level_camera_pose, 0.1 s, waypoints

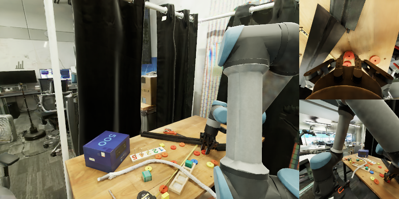R 325 518 779, -25 96 -9, 32 0 -95, 33. Camera 541, 0 25 97, 100 2 0
R581629445475596491532500405033

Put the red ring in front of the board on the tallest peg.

R581623445475596491532500405025
